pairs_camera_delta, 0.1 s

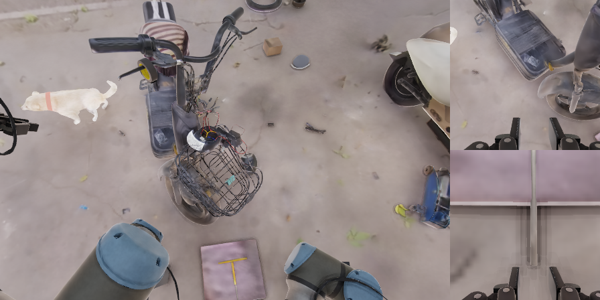R 80 877 1144, -4 17 98, 99 -13 6, 32. L -533 -67 614, 18 1 98, 92 35 -17, 32. Camera 1467, 0 -43 -90

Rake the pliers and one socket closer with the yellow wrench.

R: position x=-1 y=-6 z=+9 rotation rx=+0.0 ry=+0.1 rz=+0.3 grip=-1 | L: position x=+0 y=+0 z=+0 rotation rx=+0.0 ry=+0.0 rz=+0.1 grip=-1
